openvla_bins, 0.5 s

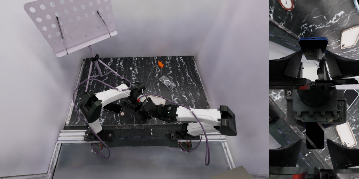R 61 153 864, -55 -4 83, 63 -67 39, 85. L 19 138 912, 6 55 83, 63 -67 39, 72. Camera 960, -2 -51 -86

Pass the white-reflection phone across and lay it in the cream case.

128 132 135 127 127 128 255 128 128 128 128 128 128 164
